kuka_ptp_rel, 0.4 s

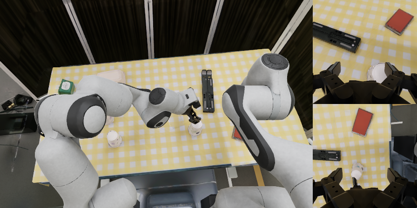R joints -1 -41 -1 -153 0 113 45, 336 -260 313, 2 1 -100, -100 3 -2, 85. L joints 29 32 -56 -141 42 184 -31, 437 -128 130, 19 -56 -81, -96 -29 -2, 85. Camera -45 49 1121, 47 1 -88, -2 -100 -2

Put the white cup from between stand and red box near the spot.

L: PTP_REL {A1 5.64, A2 6.37, A3 -2.42, A4 -1.12, A5 3.93, A6 -1.64, A7 5.72}
L: GRIP(85.0)
